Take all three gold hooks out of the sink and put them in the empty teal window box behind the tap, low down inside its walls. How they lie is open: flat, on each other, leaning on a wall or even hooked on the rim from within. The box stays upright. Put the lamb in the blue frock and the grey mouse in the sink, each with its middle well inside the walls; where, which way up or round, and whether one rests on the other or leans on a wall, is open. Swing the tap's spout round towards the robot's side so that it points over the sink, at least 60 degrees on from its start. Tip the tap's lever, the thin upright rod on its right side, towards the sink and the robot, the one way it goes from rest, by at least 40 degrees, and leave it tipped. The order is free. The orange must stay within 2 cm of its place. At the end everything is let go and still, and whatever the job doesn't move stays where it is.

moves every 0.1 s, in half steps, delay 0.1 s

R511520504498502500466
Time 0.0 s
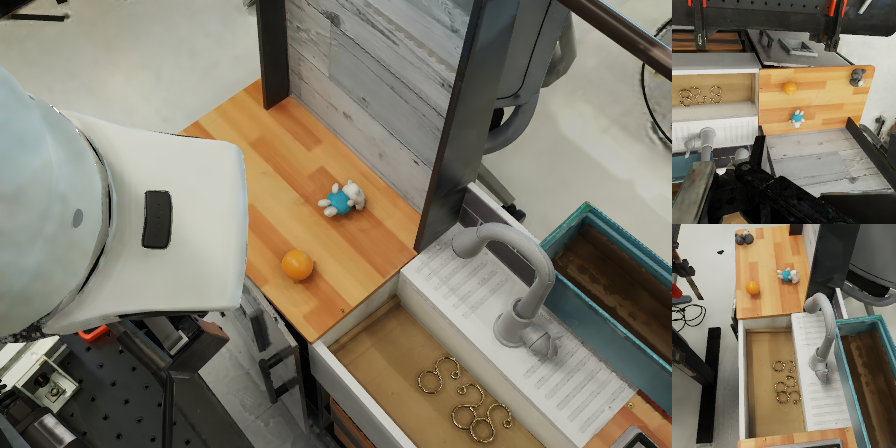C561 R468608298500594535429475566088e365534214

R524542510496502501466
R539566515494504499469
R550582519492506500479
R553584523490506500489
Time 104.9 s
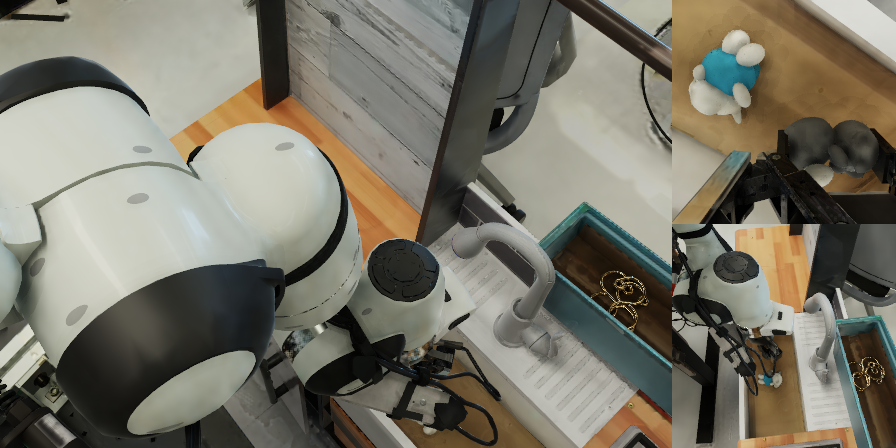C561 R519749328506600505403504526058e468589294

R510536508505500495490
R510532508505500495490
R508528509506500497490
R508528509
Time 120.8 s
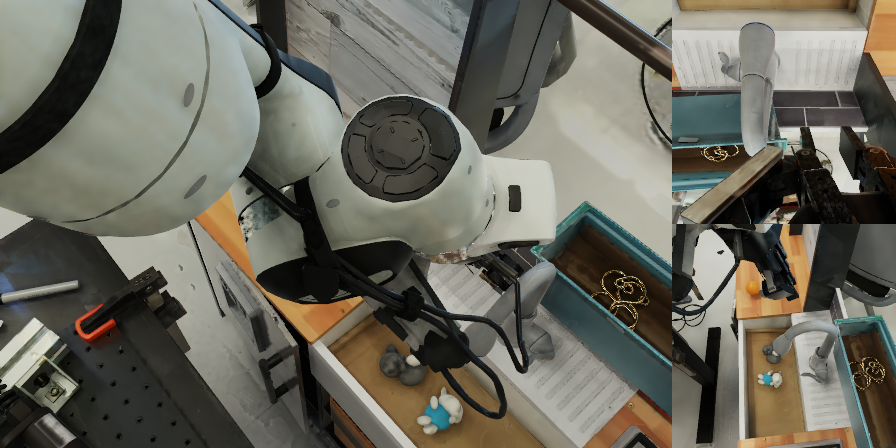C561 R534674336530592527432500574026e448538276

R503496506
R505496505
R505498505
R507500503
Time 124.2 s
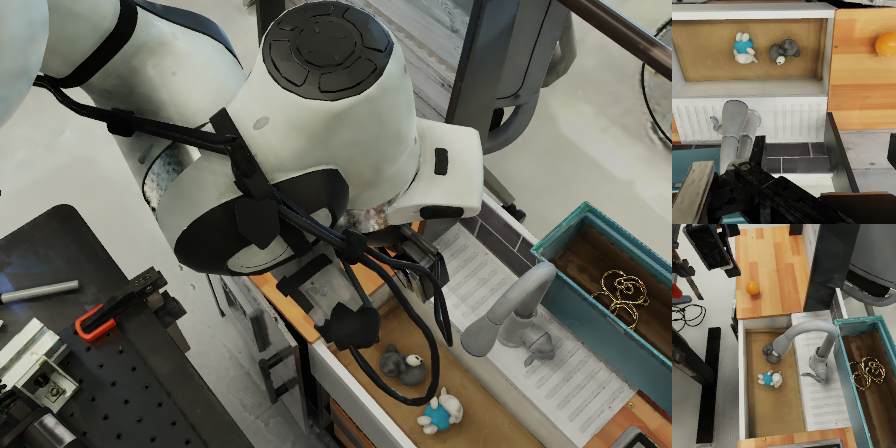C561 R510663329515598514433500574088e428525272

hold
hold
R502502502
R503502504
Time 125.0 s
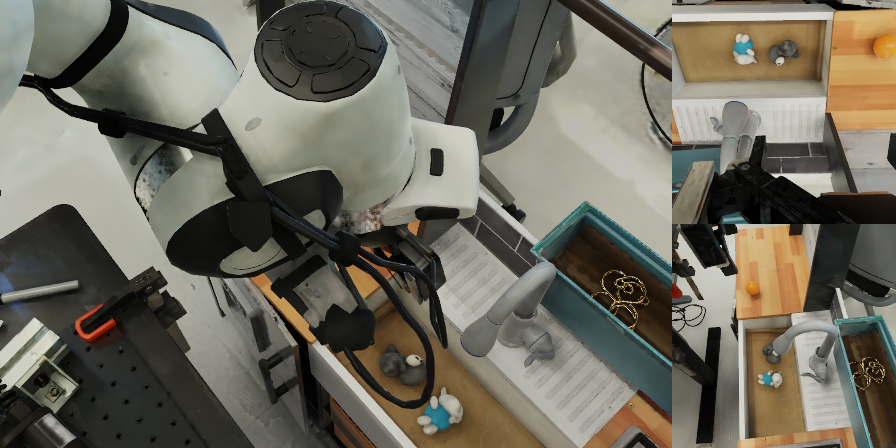C561 R509662328515598514433499574088e427524271

R503502504
R503502504
R503502504
R503502504
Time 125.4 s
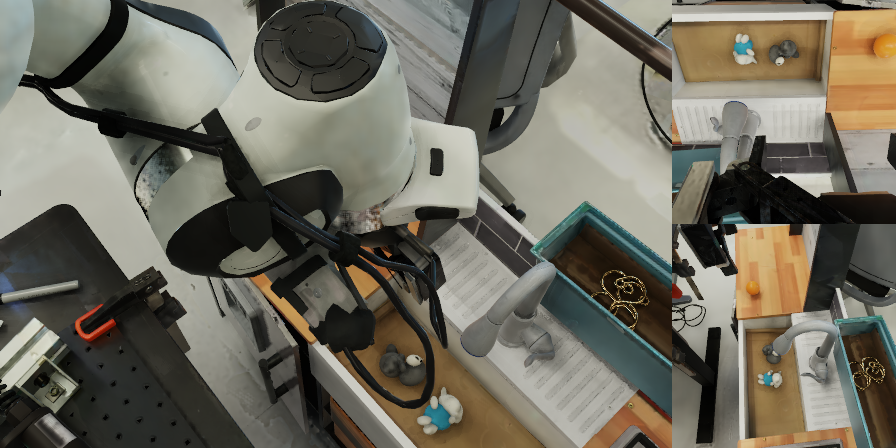C561 R509662328515598514433499574088e427524271

R502502502
R502502502
R502502502
R502502502
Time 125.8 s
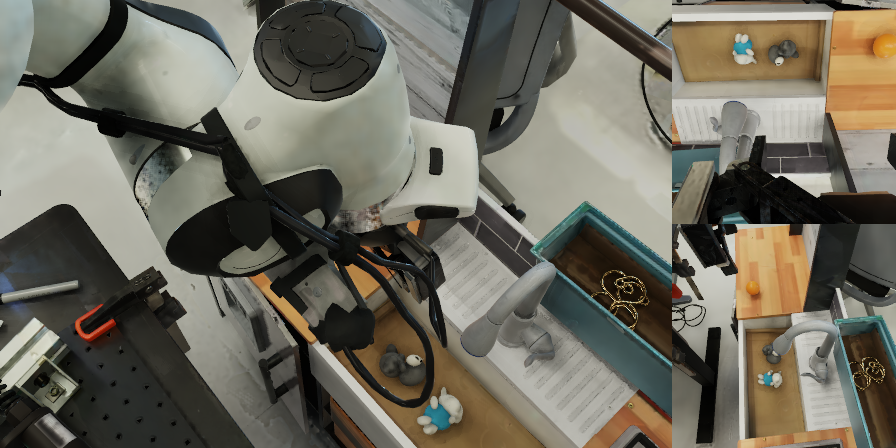C561 R509662329515598514433499574088e427524271

R502502502
R504502501
R504502501
R502504502
done
